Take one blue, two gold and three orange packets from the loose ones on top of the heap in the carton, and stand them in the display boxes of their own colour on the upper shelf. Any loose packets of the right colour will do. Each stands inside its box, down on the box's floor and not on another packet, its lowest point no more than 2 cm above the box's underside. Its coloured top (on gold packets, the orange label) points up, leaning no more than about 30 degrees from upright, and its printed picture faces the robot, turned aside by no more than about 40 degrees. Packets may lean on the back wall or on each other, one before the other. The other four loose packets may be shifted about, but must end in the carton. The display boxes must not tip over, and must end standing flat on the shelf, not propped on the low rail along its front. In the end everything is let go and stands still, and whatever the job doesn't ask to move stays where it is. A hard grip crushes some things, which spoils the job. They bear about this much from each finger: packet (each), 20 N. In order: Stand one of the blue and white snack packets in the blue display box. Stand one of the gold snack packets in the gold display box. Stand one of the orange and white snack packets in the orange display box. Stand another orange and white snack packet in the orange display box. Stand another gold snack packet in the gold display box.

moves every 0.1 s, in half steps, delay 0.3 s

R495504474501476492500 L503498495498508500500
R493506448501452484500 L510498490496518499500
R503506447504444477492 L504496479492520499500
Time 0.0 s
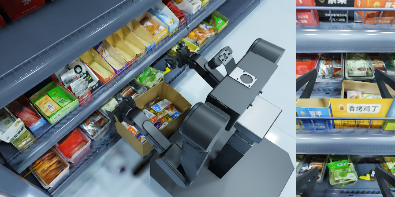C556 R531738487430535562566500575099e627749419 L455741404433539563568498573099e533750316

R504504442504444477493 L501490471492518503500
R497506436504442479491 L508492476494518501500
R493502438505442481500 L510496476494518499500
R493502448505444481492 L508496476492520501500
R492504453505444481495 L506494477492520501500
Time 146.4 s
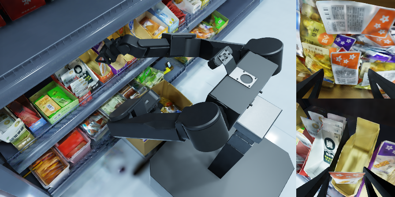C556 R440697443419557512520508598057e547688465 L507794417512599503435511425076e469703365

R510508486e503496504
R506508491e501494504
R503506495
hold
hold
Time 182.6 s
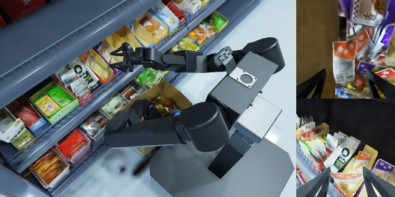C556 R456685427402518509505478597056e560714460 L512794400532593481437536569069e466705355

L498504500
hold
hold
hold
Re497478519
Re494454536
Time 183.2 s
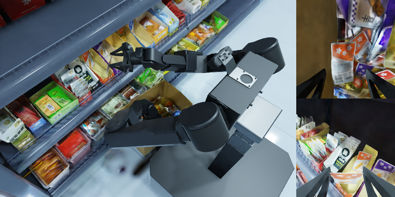C556 R456685427402518509505478597056e560713460 L511794400532593481436536568069e466705355

R500494500e492436546
R502492498e491440538
R503498491
R502502500
R501502504
hold
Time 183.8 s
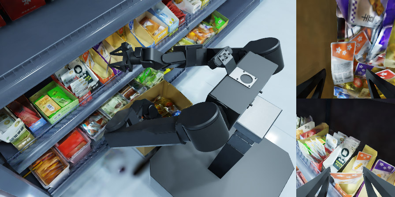C556 R456685427402518509505477597056e558706466 L512794400532593481436536568069e466705355

hold
R502496500
hold
hold
hold
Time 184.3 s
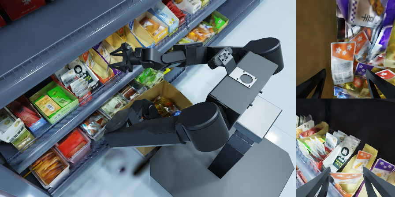C556 R456686427402518510506478597056e558704467 L511794400532593481436536568069e466705355

hold
hold
hold
hold
hold
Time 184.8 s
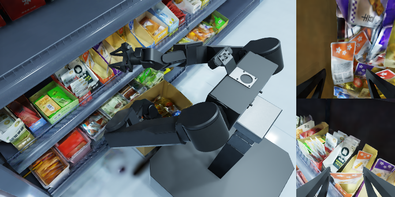C556 R456686427402518510505478597056e558703468 L512794400532593481436536568069e466705355

R486504511500504500500
R471508519502506498500
R460512527499506494500
R453518533496506491500
R453516531492504487500
R453510535490502488500
R454506539490502490500
R454508541490504488500
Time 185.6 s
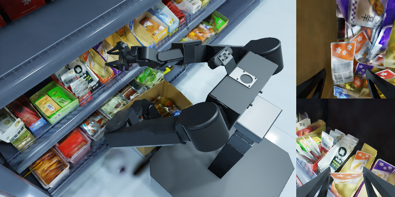C556 R451688431403522511506479598056e557701468 L512794400532593481436536568069e466705355

R454510537492504487500
R455506534492504489500
R457508534490504490500
R457510534490502490500
R459510534490504490500
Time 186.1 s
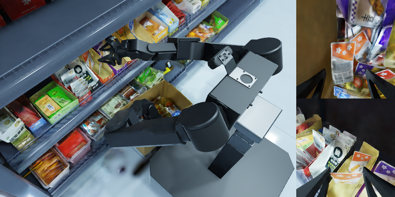C556 R442689438406532508503485599056e553696468 L512794400532593481436536568069e466705355

R461510533490508490500
R464512527490510488500
R467514520490510488500e473472485
R471514517488510488500e473472485
R473514521492512487500
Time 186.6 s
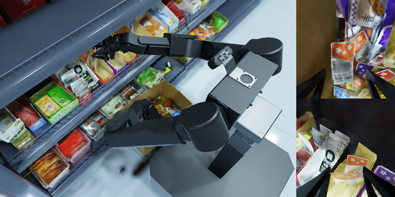C556 R433691446409540508505492600056e548690466 L512794400532593481436536568069e466705355

R472522515492512487500
R473522511490512488500
R481516507492508491500
R483512509493508493500
R485512509492508491500
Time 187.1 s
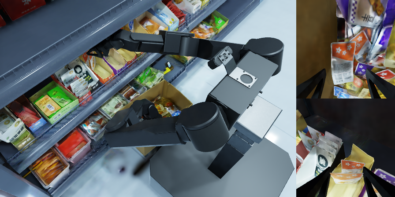C556 R428693450413548511512498599056e544685464 L512794400532593481436536568069e466705355

R485512505492508491500e481474485
R484510503493508493500e481472485
R485512509499508492500
R485518507494508491500
R488518500496506491500
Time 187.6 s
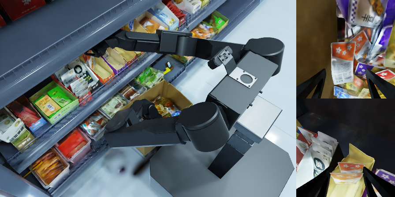C556 R425694452416553513518504598056e540681461 L512794400532593481436536568069e466705355

R491510497497504494500
R495506495
R497508494
R497508492
R495508493
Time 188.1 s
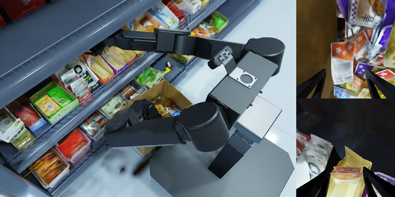C556 R423695454419556516522504597056e538678459 L512794400532593481436536568069e466705355

R497506492
R497504496
hold
hold
hold
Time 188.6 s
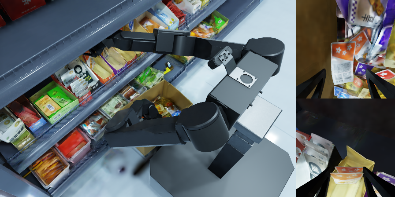C556 R423696454420557516523505597056e537678458 L512794400532593481436536568069e466705355

hold
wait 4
R500500500500500500514
R500500500500500500511
R500500500500500500507
hold
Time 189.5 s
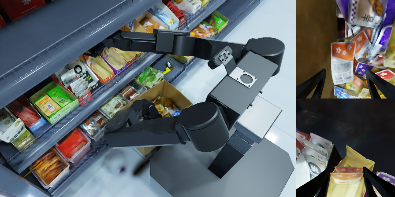C556 R423696454420558516523505597057e537678458 L512794400532593481436536568069e466705355

hold
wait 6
R515490493503500508500
R530480487507500515500
R553474464510492523500
R569492455508492525500
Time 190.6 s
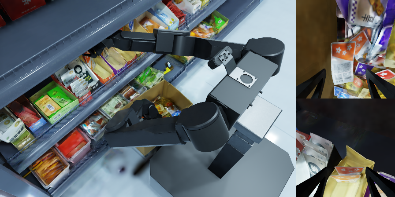C556 R423696454420557518525505597066e539680459 L511794400532593481436536568069e466705355

R589504440509490527500
R600506421509486529500
R609504414511482527500e571568532
R614508421510482523500e570558530
R619506440515478516500
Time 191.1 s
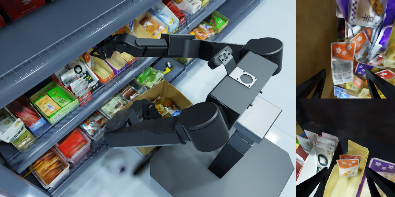C556 R436691448410540520523503597066e547690465 L511794400532593481436536568069e466705355

R626514453514474508500
R630516477516472499500
R632520489515470493500
R634518499516468489500
R634524501516468487500
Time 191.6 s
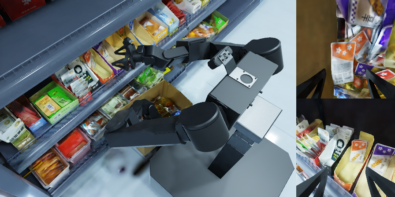C556 R462692435404525509508495600066e566700474 L511794400532593481436536568069e466705355

R631524505518468487500
R631530503518466485500
R626538510518464487505
R621546515516462489505
R610566523516460487508
